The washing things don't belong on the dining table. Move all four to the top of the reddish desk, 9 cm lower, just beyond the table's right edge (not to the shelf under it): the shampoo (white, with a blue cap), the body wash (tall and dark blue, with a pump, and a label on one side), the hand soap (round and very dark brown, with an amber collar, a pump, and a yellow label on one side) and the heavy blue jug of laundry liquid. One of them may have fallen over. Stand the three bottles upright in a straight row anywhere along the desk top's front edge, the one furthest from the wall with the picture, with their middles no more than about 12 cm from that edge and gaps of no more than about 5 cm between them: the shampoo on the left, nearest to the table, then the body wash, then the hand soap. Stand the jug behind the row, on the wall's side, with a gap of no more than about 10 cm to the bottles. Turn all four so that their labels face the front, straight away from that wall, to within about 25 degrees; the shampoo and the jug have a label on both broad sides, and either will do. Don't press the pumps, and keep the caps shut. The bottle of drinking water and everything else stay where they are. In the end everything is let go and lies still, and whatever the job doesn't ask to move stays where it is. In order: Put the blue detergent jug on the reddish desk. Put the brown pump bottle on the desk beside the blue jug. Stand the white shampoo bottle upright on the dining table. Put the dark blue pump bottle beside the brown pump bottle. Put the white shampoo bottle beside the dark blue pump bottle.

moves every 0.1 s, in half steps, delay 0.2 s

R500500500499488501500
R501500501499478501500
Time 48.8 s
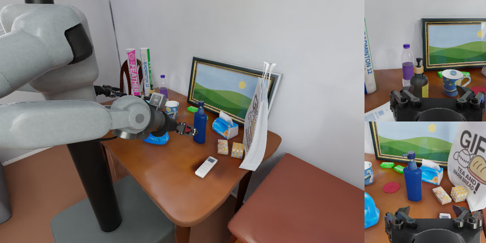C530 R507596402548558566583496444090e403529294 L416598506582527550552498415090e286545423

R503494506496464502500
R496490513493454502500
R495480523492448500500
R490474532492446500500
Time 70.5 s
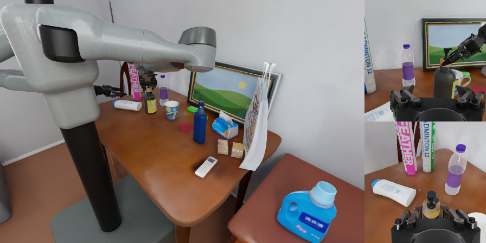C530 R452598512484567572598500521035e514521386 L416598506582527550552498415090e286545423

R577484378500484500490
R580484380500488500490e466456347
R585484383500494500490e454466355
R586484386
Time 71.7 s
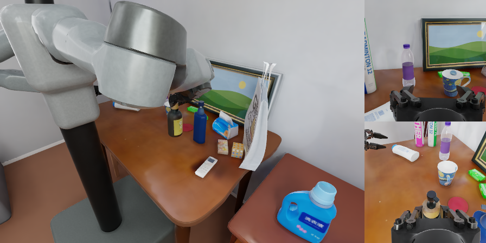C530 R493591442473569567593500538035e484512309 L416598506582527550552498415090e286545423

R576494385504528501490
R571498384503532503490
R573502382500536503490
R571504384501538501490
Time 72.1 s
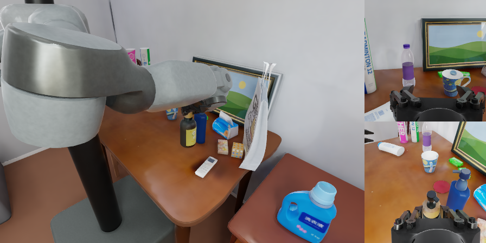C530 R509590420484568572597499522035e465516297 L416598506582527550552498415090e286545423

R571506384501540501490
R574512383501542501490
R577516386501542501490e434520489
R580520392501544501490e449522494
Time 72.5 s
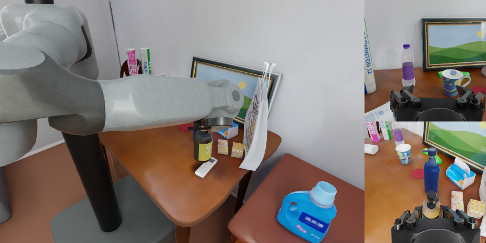C530 R523591397503568573600499497035e448518291 L416598506582527550552498415090e286545423

R582522396501544501490
R583526400501544501490
R586530403501544501490
R586532406501542501490
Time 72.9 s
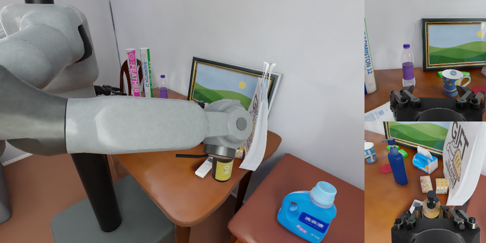C530 R540595375525568569594499467035e439521290 L416598506582527550552498415090e286545423

R588532410501540501490
R590534411501540501490
R591534415503540500490
R594536418503540500490
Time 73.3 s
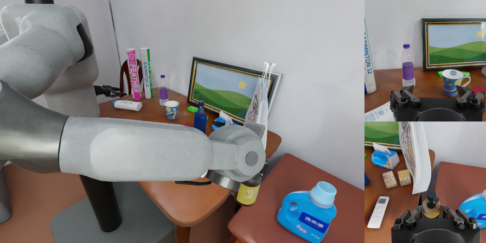C530 R558602355545568558580499440035e439525290 L416598506582527550552498415090e286545423

R593538419503540500490
R594538421501540501490
R594540424501538501490
R599540425501538499490
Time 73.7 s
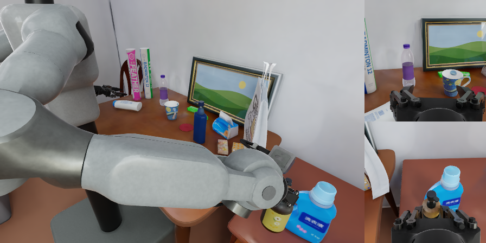C530 R577609337560568543559499419035e445531293 L416598506582527550552498415090e286545423

R599542425501538499490
R592544432503534500490
R588542440501532499490
R566538460501522499490
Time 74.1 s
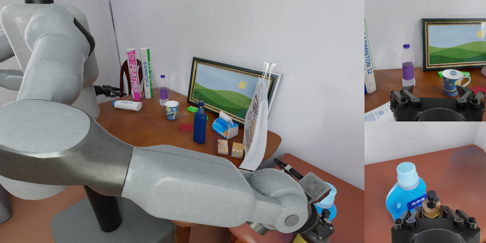C530 R595619320569568525534499406035e456536297 L416598506582527550552498415090e286545423

R546532480501514499490
R524530495501506499490
R511530500
R503526503
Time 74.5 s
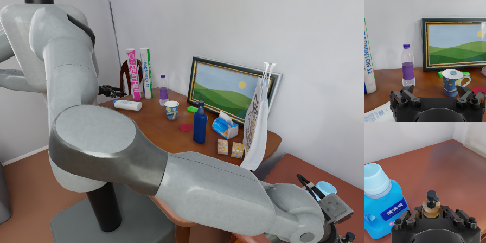C530 R606628312572568515520500402035e466541303 L416598506582527550552498415090e286545423

R501524501
R503512503
R503504503
hold
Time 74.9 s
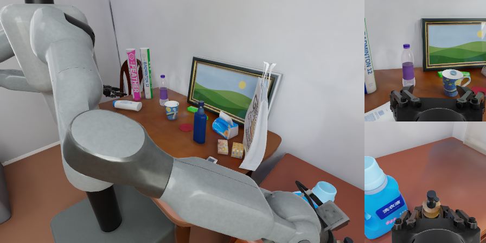C530 R607633312572568514520500402035e468543306 L416598506582527550552498415090e286545423

hold
hold
R500498503500500500537
R501498501500500500537
R500498500500500500532 Le487494526
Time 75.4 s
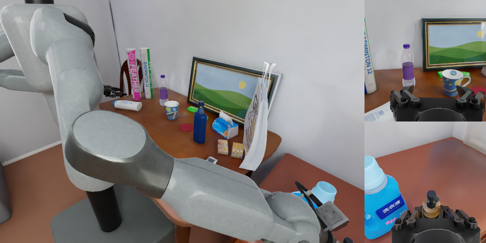C530 R607633312572568515520500402037e468544306 L416598506582527550552498415089e285545424

R494504497499500501513 Le484494532
R476488494 L480510495491498495500
R460468490 L457520496483492489500
R432452492500498500500 L429540503471484487500
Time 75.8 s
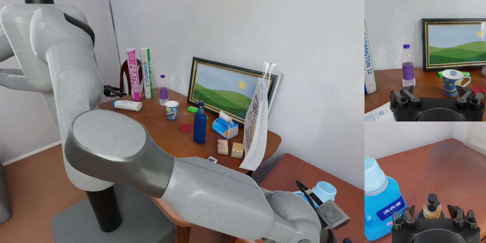C530 R607632312573567515520500402070e468544306 L416598506583527550552498415089e284544427

R409444496499494501500 L417548508461480483500e476444508
R389448518499486501500 L416552524457480485500e476456524
R381452538499478499500 L425552534456480486500
R380464561500470500500 L438546549456478489500
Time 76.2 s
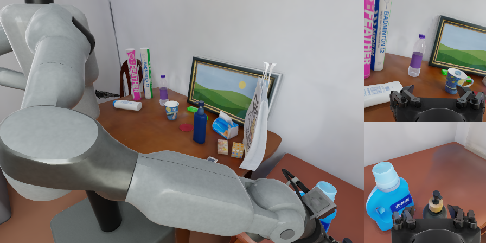C530 R594620314573566518524500403071e453537297 L403605506580528552559470425089e281535424

R387470570500468500500 L450546555456478492500
R397470582499464501500 L466536558456478492500
R403468588499460504500 L474534558454478494500
R408464589496460504500 L484530553456478495500
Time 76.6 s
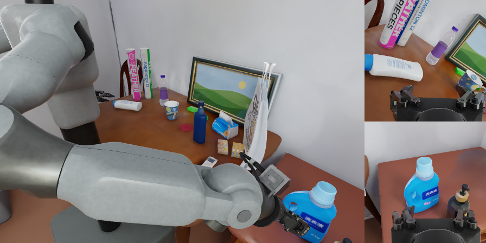C530 R572612328568566533545500411071e436531291 L391614515575539554565442451089e280534428

R409462588493462507500 L489528547455478496500
R403460585492466509500 L496524540455476496500
R402456578490470507500 L496522537456476498500
R400458579490470507500 L497522533457476499500
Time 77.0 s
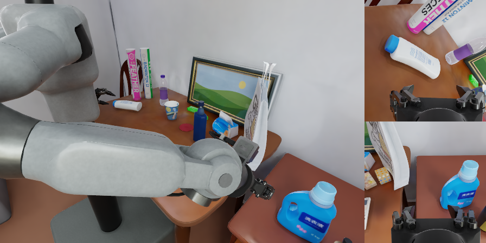C530 R554604347553569549568500426071e429522289 L388620524568554550567427487089e281541432

R403456585490468507500 L494524533458476502500
R417458597490464507500e513442498 L491524530456476503500
R428460605490460505500e540444498 L489522533456476503500
R446468618492454503500 L490516537456474503500
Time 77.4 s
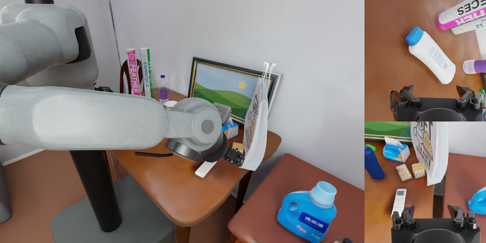C530 R535595364538575555582500443071e426514288 L386625529560568542564428525089e283550438

R460470626493450502500 L490514540456474503500
R480474634494446500500 L498504541456476503500
R492476639496444502500e656492534 L501498544455476505500
R505482640497444500500e668498553 L508488548455476508500
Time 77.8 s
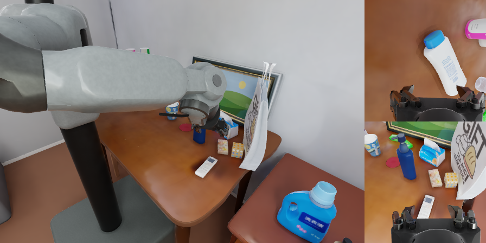C530 R525588387517578560596500473071e441507290 L385628536553580528556442560089e287558451

R510486640499444499500 L512484549457476509500e547542606
R515490641499444499500 L521478549457474512500e556536614
R519492642500444500500 L528474547457472515500
R519496639500448500500 L528478547464476516500
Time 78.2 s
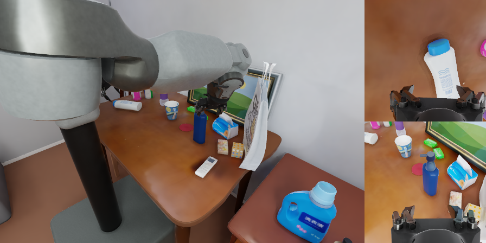C530 R526585413494579560599500511071e471508301 L387625545545589510543469585089e294565471

R519502636500452500500 L527486541470478518500
R510510607500464500500 L522504523479486514500
R504518582500478500500 L519514512486494509500
R499514540500490500500 L506514497490498507500
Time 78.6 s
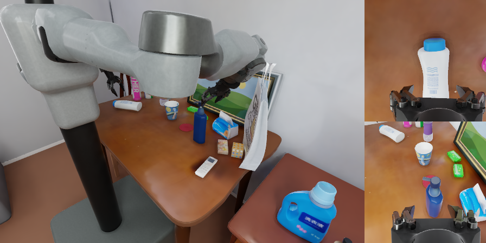C530 R530584438473579555589500545071e497512322 L394621554535593496527493596089e303566493

R496510513 Le507502507
R500506497 L493498496e503502500
R498504496 L497496494
R497504497 L494496497
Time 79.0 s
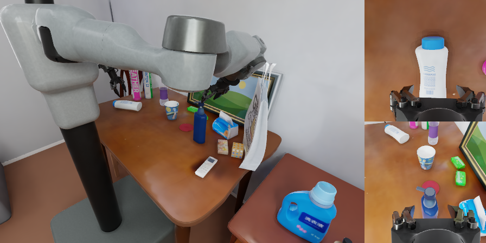C530 R531586446470579553586499551071e503514331 L396624555533594493525498597089e307566497

R497504497 L496496496
R499504499 L497498497
hold
hold
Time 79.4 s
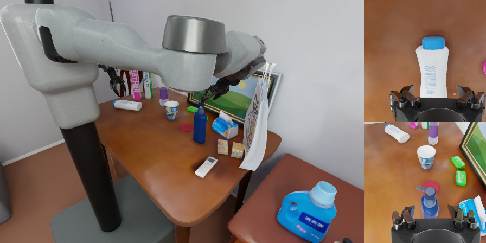C530 R530586446470579553586499551071e503514331 L395623555532594493525499597089e307566497

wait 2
R492520512 L507522498
R487538523 L513546498
R475556537 L520570493
R469564545 L522580493
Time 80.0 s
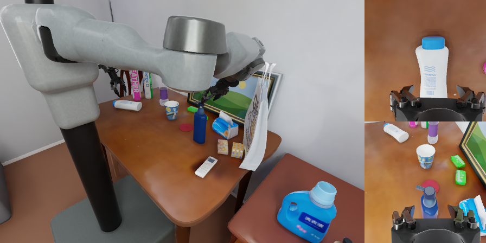C530 R530588447470579553586499551071e504514332 L396626555532594493525499597089e308567497

R469558540 L521572492e532536480
R473548532 L518560495e529532480
R484532523501498501460 L515540498500498497460
R488522516501498501460 L508528497500498500460
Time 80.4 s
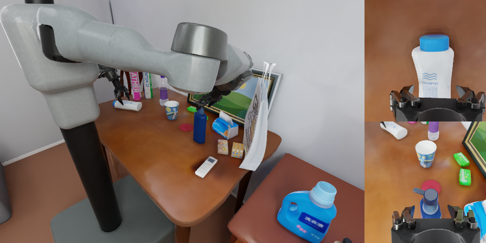C530 R525600455470580552586499551071e506517337 L400640553532595492526499597089e313573495

R498510509500500500460 L504514498500500500460
R497502506500500500460 L501510499500500500460
R500500503500500500467 L497510497500498500460
R500500503500500500467 L497510497500498500460
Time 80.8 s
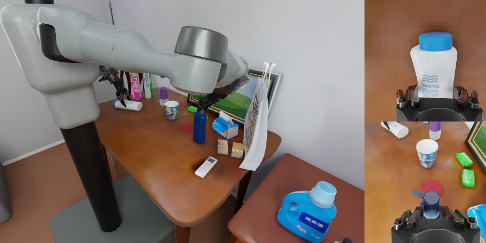C530 R523604457469579552586500551033e507518339 L402644554533594493525499597071e315575493

R500500503500502500467 L497510497
L497510497
R499488501 L497498497
R500476500 L497484497
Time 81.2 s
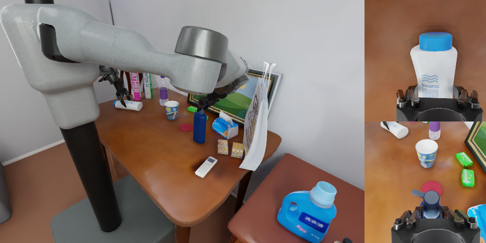C530 R523604458469579552586500551033e507518339 L402644554533594493525498597071e315575493

R501456501 L497462497
R505438507 L503442503
R505430510 L506434505
R505428510 L504440504
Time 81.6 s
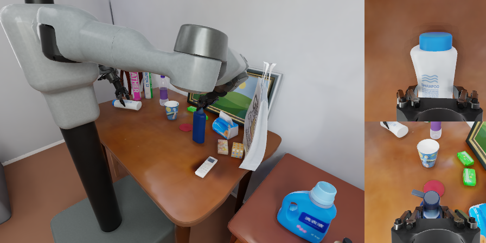C530 R523601456469580551586502551033e507517338 L401640552532594492524500597071e314574494

R505450510 L503464503
R505472510 L504484504
R503486506 L503494500
R503486506 L501494501
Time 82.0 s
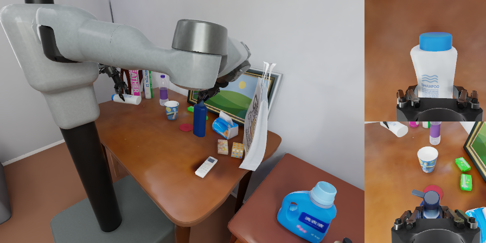C530 R523592457469580551586501551033e507515337 L402631553532594493524499597071e313572496

R503486506 L501496501
R502486507 L503496503
R503488506 L503496503
R502494504 L501496501
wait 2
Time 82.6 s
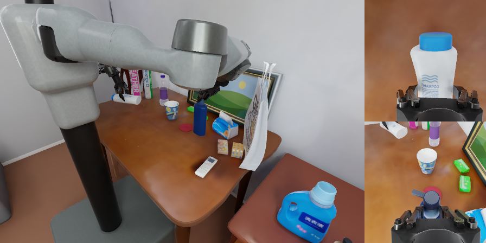C530 R523591457469580552586500551033e506515337 L402631553533594493524499597071e313571496

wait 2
R499500477500510500490 L501500493502510507490
R497502453500520500490 L502498486503520514490
R503502429500534500490 L507494477508532518490
R506500419500544500490 L510492474509542519490
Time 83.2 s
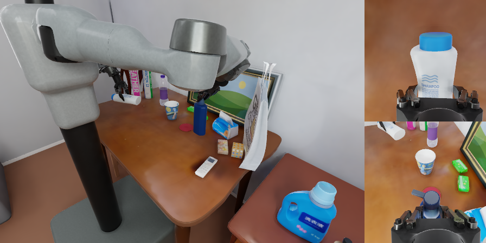C530 R523590456472579554588500547033e504515333 L402631552529595492529499596071e312570498

R515494419500550500490 L514492470511546521490e502434575
R521492424497552500490 L514492472514548521490
R527490432499552499490 L519492474515550519490
R528488439500550500490 L522490476516550518490e528444564
